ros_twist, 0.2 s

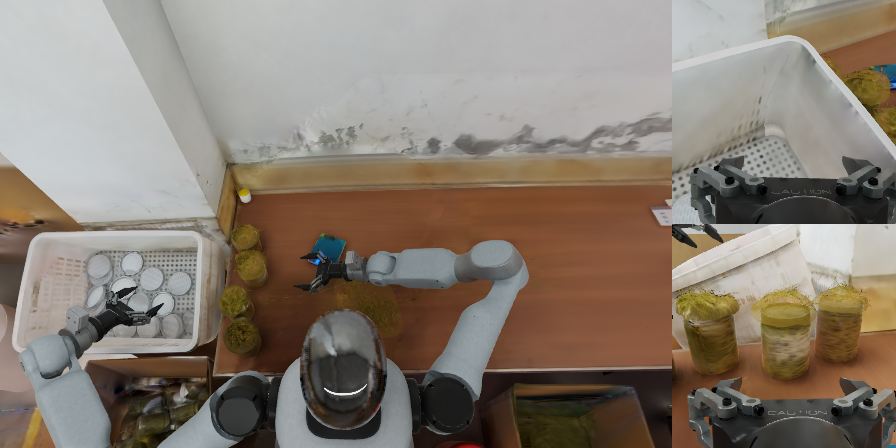R 431 159 92, 13 92 -36, 99 -14 -1, 101. L 305 569 197, 73 -38 -58, -49 -87 -4, 101. Camera -104 -5 1273, 52 3 -85, 2 -100 -2

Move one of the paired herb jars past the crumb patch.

right_twist: {linear: {x: 0.011, y: 0.055, z: -0.008}, angular: {x: 0.03, y: 0.00, z: 0.06}}
right_gripper: {position: 0.101}
left_twist: {linear: {x: 0.000, y: 0.000, z: 0.000}, angular: {x: 0.00, y: 0.00, z: 0.00}}
left_gripper: {position: 0.101}
